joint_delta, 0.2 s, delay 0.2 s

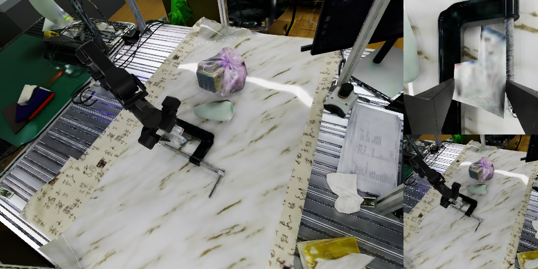R joints 174 137 125 -64 -16 -11, -520 7 68, -25 -24 -94, -15 97 -21, 57. Camera -968 161 686, 48 -28 -83, -71 -68 -18

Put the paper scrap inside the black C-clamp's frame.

R500519522484504499495
